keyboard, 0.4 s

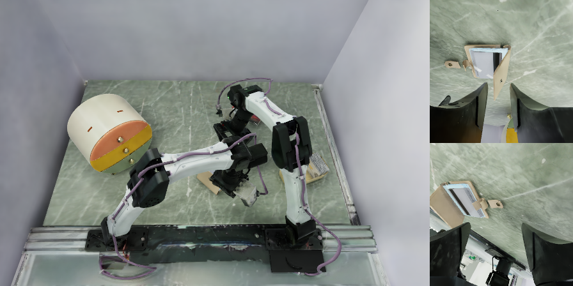R 101 877 507, -33 92 -23, 78 40 49, 79. L 50 857 365, -3 100 -1, -63 -2 -77, 34. Camera 948, 3 85 52, 100 -4 0

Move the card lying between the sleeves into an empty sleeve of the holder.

L> a21 f8 s21 i8 l6 x1
